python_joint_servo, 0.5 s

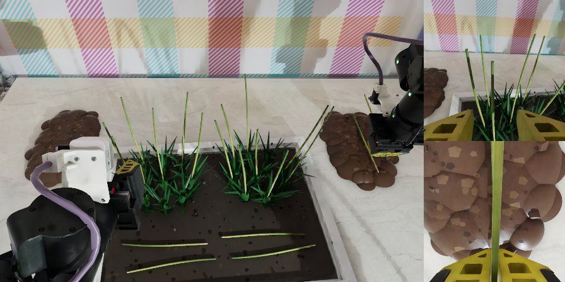R joints -7 116 89 -51 -2 -4, 427 -352 58, 20 0 -98, -4 -100 -1, 2. L joints -53 61 23 24 -47 -15, 282 136 193, 98 -8 -18, -7 -99 7, 34. Camera -30 -1 585, 68 -1 -73, -1 -100 0
right.servo_j([-0.117, 2.016, 1.548, -0.895, -0.033, -0.078])
right.gripper.move(0.002)
left.servo_j([-0.925, 1.062, 0.396, 0.421, -0.827, -0.254])
left.gripper.move(0.034)

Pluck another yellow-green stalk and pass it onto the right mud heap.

right.servo_j([-0.106, 2.031, 1.543, -0.894, -0.035, -0.079])
right.gripper.move(0.001)
left.servo_j([-0.927, 1.087, 0.399, 0.425, -0.863, -0.230])
left.gripper.move(0.036)
